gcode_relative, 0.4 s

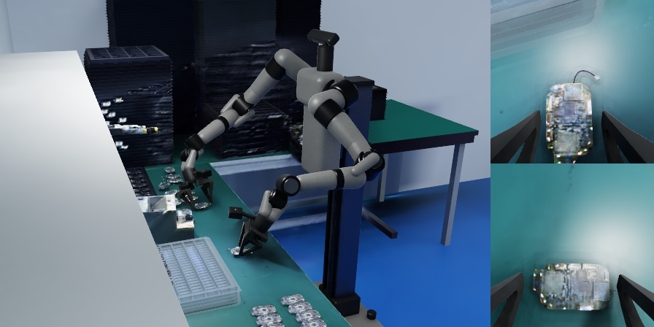R 463 -33 24, -21 53 -82, 93 36 0, 82. L 443 343 23, 53 -20 -82, -34 -94 1, 53. Camera 950 1680 829, -34 -88 -34, -93 36 0

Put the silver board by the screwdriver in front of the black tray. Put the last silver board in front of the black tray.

T1 G91 G1 X-1.0 Y2.0 Z-4.0 A-0.1 B-0.1 C-0.5 S52.5
T2 G91 G1 X2.4 Y-1.2 Z-4.1 A0.1 B-0.1 C0.5 S23.6
